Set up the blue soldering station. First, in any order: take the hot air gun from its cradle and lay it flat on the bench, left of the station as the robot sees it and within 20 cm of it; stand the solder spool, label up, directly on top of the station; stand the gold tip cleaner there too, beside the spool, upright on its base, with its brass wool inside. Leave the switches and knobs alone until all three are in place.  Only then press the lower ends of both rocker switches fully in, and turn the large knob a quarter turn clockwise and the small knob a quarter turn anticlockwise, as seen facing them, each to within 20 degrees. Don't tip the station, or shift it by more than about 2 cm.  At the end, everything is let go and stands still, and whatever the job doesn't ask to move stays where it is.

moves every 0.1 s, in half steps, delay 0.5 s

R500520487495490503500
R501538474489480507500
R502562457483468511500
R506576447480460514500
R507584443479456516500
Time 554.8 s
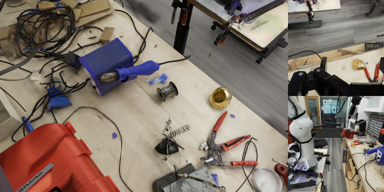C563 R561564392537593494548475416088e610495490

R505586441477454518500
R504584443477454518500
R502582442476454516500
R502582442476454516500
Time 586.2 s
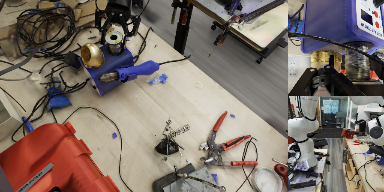C563 R475625359480557420597500475071e552511461

R502498504
R502498504
hold
R502498501
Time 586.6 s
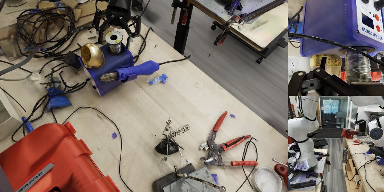C563 R475626359480557420597499476088e551513460

R502496501
R507484519
R512470536
R519456558
R528444576
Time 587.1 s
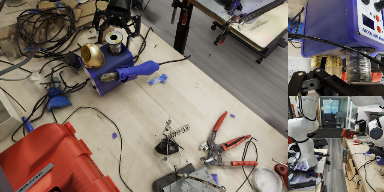C563 R475626359480557421597500475088e551512461

R546426554504506493500
R562412529509514486500
R579404491514522483500
R589402466521526481500
R596432458525532479500
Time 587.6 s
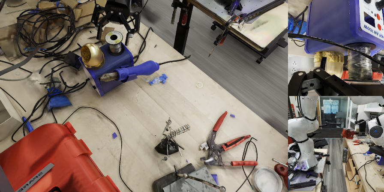C563 R474623362478558421597502475088e554510461

R588464467525534479500
R568494484520530483500
R556538505517530483500
R547572519518530481500
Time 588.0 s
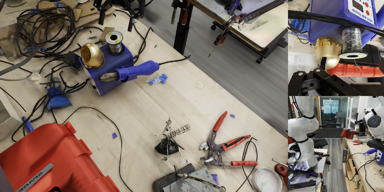C563 R479612364475562426595499468088e566503463

R545596527518530481500
R545610525518528481500
R541602519518526481476
R534582516516524484476
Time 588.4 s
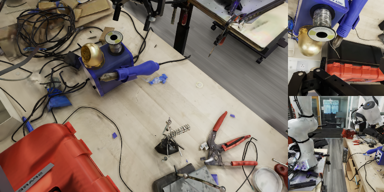C563 R491603356470572437589498454088e577500460

R530568515516524484479
R525552516513522488490
R525548516512518489500
R527544515514520486500
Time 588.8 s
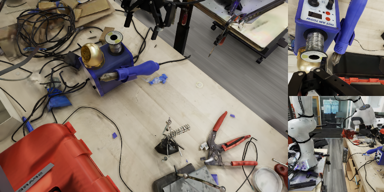C563 R496613358467579448582496443087e577500457

R524540515516522484500
R528538510522528480500
R523534509520526483500
R513536506520524486500
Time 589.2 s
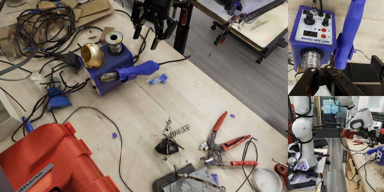C563 R500620358466583456576497435064e580502451

R502540507517520489500
R494544508516518490500
R491544508518516491500
R492542509516516493500
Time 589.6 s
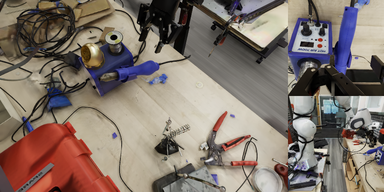C563 R504622357467587464570497428064e585502448

R492536509514514493500
R492534509512510495500
R491534514512508495500
R491530516510506495500
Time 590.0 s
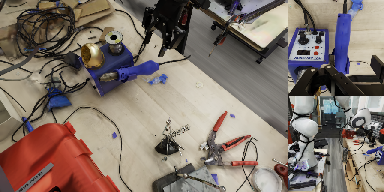C563 R506625356468590470564497423064e588503445

R493528515510506495500
R494524516508506494500
R494522516508506494500
R496522517508506494500
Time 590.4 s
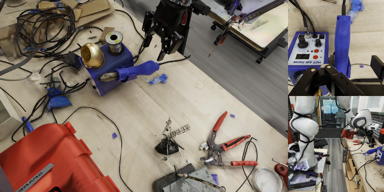C563 R506627355468591473561498421064e589505442

R496522517508506494500
R494520513507506495500
R495514509504504498500
R497508503
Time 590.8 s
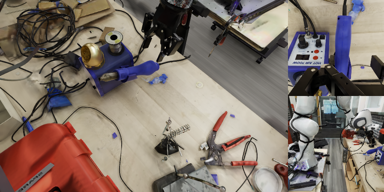C563 R506628354468591474561499421064e589505441

hold
hold
R503498500
hold
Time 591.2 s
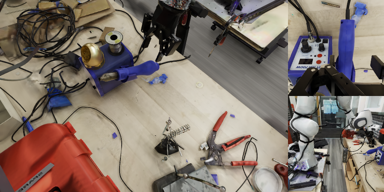C563 R505630356469593478559500419064e588506440

hold
hold
hold
hold
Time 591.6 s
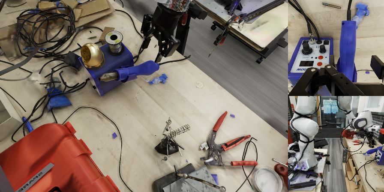C563 R505631357469593478558500419064e588506439

hold
hold
R495518496
R488538492
R479560488
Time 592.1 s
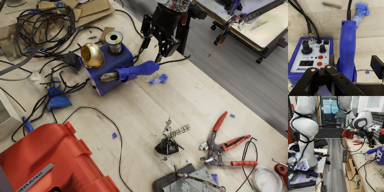C563 R505631357469593479559501419064e588506439

R469576481
R464580477
R465576476
R468564476
R473554477
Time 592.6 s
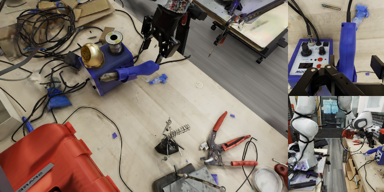C563 R505633357470593479558500419064e587507438

R476540479
R479532482
R482522487
R485516490
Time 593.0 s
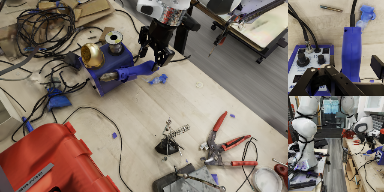C563 R502643355471593479558500418064e583512432

R488510492
R491508492
R492508494497498503460
R492508494497498503460
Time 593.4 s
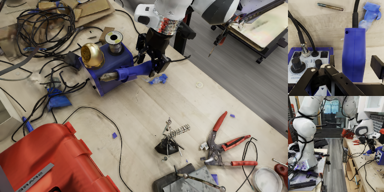C563 R500648354471593480558500418064e580516428

R493508496499498502460
R494508498499498502460
R497504497499498502460
R496504499500500503461
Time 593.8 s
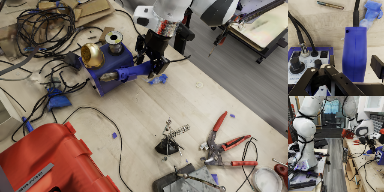C563 R500649353470593479558500418063e580517428

R496504499500500503462
R496502499500500503462
R496502499
R496502499
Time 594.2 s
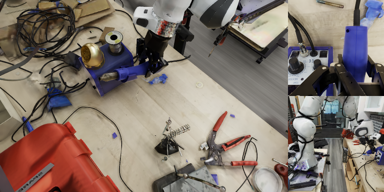C563 R499649353470593478558500419040e580517427

R497502497
R497502497
R502482501
R506464505
R514440509
R522420511500500500490
R539406497505504491490
R557400485507508482490
R567412467512514473490
R570426452516516469490
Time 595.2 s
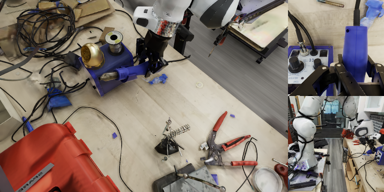C563 R499648353469593478558500419039e581517427

R565460445520520464490
R556488443524522463490
R544526448525526461490
R533558452526526459490
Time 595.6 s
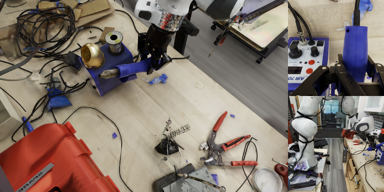C563 R502639349471594480558501419039e585514429

R517578465527526462490
R506578474523524467490
R501564480520520473490
R502544486515518479490
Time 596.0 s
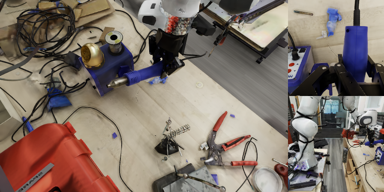C563 R513634341488599489553497415039e586514429

R503526487512514486490
R503512490509512489490
R506504492508512491490
R507498495508512491490
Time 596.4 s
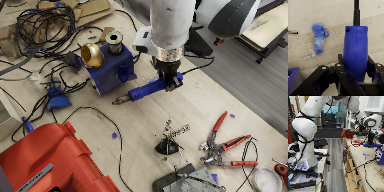C563 R517646337505600500545498411039e581525419

R506496500506510492490
R504492501506510492490
R506494502507510495490
R506494502507508495490
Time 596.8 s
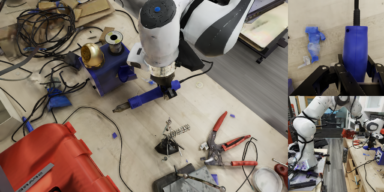C563 R516655335512599504542499409039e577534415

R506490502505508497490
R506486502505508497490
R505480504505508497490
R505476504504508495490
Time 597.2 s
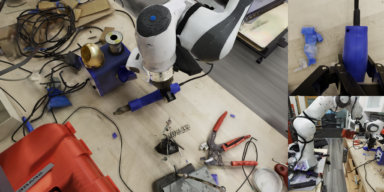C563 R517658334514599505541499409039e575537413

R505476504504510495490
R505476504504510495490
R505478504503508497490
R505482504
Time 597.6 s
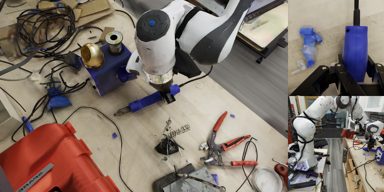C563 R517660334514599506541499409039e575538413

R506486505
R506490505
R505494507
R503498505
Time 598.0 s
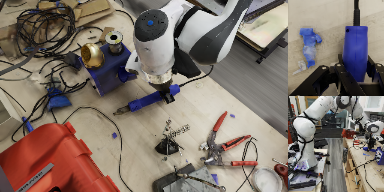C563 R517659334515599506538500408039e574538413

R502500507
R502502507
R501502508
R500502506
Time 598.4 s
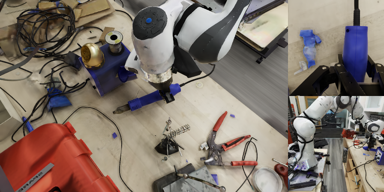C563 R517657334516598506537500407039e574538413

hold
hold
R496500499
R496500499
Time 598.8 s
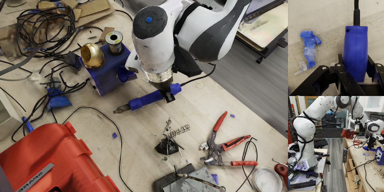C563 R517657334517598506536500407039e574537413

R497502497
R497502497
R497502497
hold
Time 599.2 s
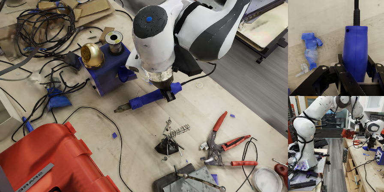C563 R518657335517598507536500407039e574537414

hold
hold
hold
R500512500
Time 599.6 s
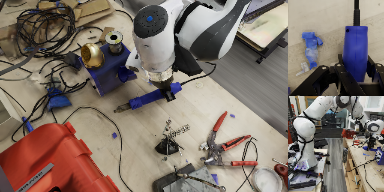C563 R518656335517598507537500407039e574537414

R500522500
R500528500
R498532499
R495530496
R494528495
R494520495
R494516495
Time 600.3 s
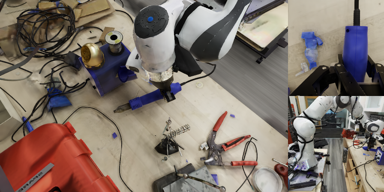C563 R518657335516598506537500407039e574537414

R492512494500500500536
R492510494500500500536
R492510494500500500536
R494510495500500500527
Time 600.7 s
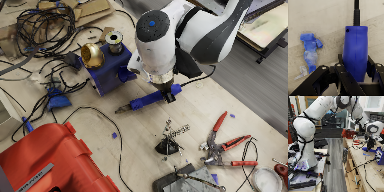C563 R518660335516598507537500407039e574538413

R494510495500500500517
R494510495500500500507
R495510493
R497508495
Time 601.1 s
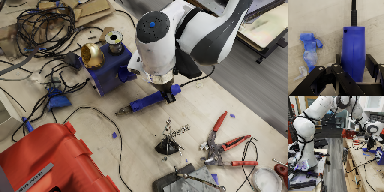C563 R518661335516599507537501407052e574538413

R501504496
hold
R504498498
R503496500
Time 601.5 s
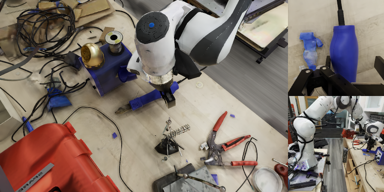C563 R517661335516599507537501407075e574539413

R503498500
R500476500
R497454497
R492428501
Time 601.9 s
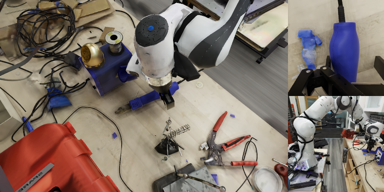C563 R517662335515599507537501407075e574540412

R488406508500500500500
R482402534499496510500
R475408560497492519500
R475426589495490527500
R478444607493486533500
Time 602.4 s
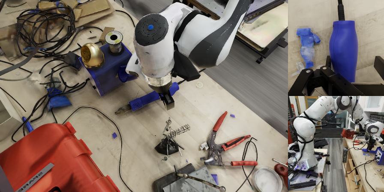C563 R516660333515599506537500407075e574539413

R483468619489484535500
R488484626484482534500
R489502627480482530500
R490514630478482529500
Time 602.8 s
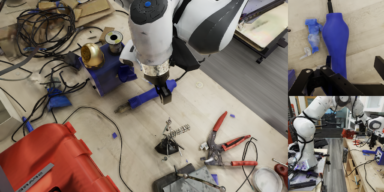C563 R511648333510599503538499408075e575533416

R488524626478482529479
R489528619477482527479
R488534607477482530482
R484536599479482534493
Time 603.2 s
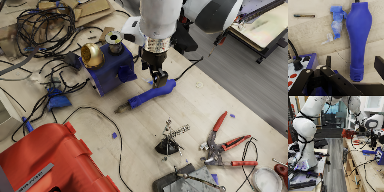C563 R504644344492600496543500410075e579522423

R481536591482484537500
R480534580486486535500
R484526560491490526500
R482524534496490517500
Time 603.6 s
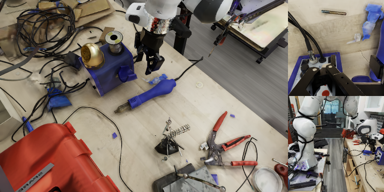C563 R498649358477596483550497413057e578516429

R481520510498490512500
R486512498499492510500
R484508491499492507500
R483508486500492506500
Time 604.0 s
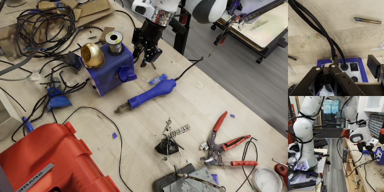C563 R494656370462588472555497416054e569517432

R483508486502492504500
R486506491502494504500
R488506495502494504500
R488506495503494503500
